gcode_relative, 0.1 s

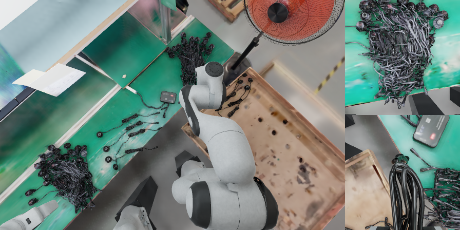R 346 -527 384, -1 -2 -100, 93 -37 0, 24. L 307 397 453, 4 -3 -100, 0 -100 3, 78. Camera 226 -239 1246, 13 -10 -99, -59 -81 0

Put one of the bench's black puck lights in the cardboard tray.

T1 G91 G1 X-11.2 Y-10.1 Z-0.1 A0.0 B0.0 C0.0 S14.2
T2 G91 G1 X0.0 Y0.0 Z0.0 A0.0 B0.0 C0.0 S78.0
